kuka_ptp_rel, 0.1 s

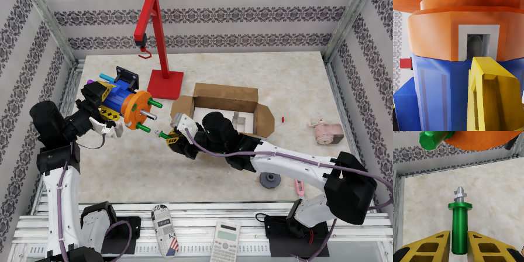R joints 56 83 53 9 -15 -5, 217 93 227, 29 89 -35, 95 -31 0, 13. L joints 20 48 46 -11 53 99, 289 252 329, 79 -59 -15, -13 7 -99, 86. Camera -169 3 956, 49 2 -87, 0 -100 -2

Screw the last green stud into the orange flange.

R: PTP_REL {A1 1.35, A2 1.10, A3 -0.08, A4 1.98, A5 1.82, A6 0.73}
R: GRIP(9.3)
L: GRIP(45.7)
